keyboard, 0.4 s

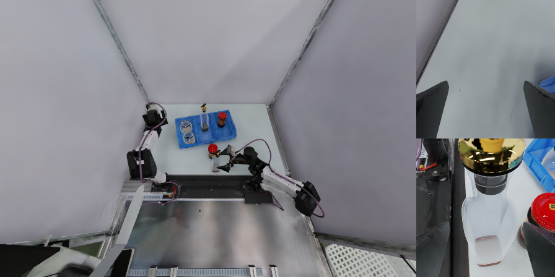R 67 802 322, -98 16 12, 12 -1 99, 87. L -373 784 626, -31 46 83, 94 1 35, 87. Camera 977, 0 86 52, 100 0 0

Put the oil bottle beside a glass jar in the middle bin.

R> a10 f3 w1
